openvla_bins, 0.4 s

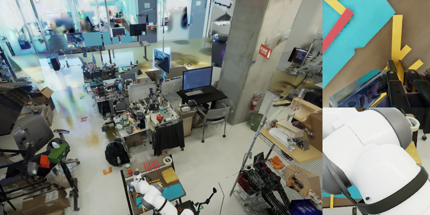R -254 976 2089, 2 82 57, -88 -26 40, 11. Camera 2040, 0 -82 -57

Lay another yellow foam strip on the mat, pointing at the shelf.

128 146 100 127 79 93 0
